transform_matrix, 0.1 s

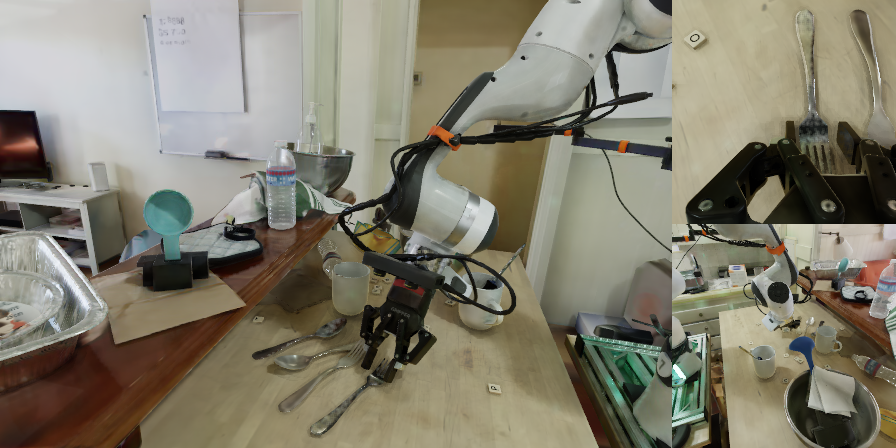R 477 69 20, 27 56 -78, 89 -46 -2, 44. Camera 407 605 458, 26 -91 -32, -96 -28 3
matrix: 0.371 0.890 0.265 0.477 0.692 -0.455 0.560 0.069 0.619 -0.024 -0.785 0.020; gripper: 0.044

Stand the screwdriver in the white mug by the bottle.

matrix: 0.399 0.879 0.261 0.466 0.689 -0.476 0.547 0.054 0.605 -0.039 -0.795 0.048
